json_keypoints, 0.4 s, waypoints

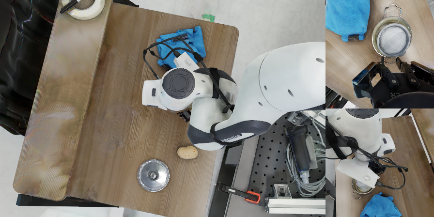R 567 -42 27, 0 0 -100, -86 50 0, 37. Camera 551 118 1175, 4 -12 -99, -95 -30 0
{"arm": {"points": [566.1, -41.8, 146.8, 591.2, -56.6, 26.9, 541.8, -27.8, 26.6]}}

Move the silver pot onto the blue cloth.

{"arm": {"points": [562.7, -42.6, 148.4, 571.5, -47.9, 28.5, 554.2, -37.9, 28.4]}}
